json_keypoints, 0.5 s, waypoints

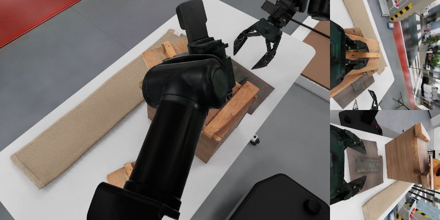R 457 -254 75, 11 68 -72, 99 -16 0, 83. L 544 19 253, 67 -32 -67, -42 -91 1, 19. Camera 234 389 780, 36 -38 -85, -73 -68 0
{"right": {"points": [444.1, -336.1, 161.3, 406.4, -245.6, 74.9, 508.5, -262.2, 74.9]}, "left": {"points": [463.4, 56.9, 332.7, 536.0, 0.7, 252.9, 552.5, 36.3, 252.5]}}

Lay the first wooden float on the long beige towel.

{"right": {"points": [444.4, -335.8, 161.6, 406.2, -245.5, 74.9, 509.2, -262.2, 75.0]}, "left": {"points": [480.3, 84.0, 335.0, 539.0, 16.3, 254.6, 552.8, 30.8, 255.0]}}
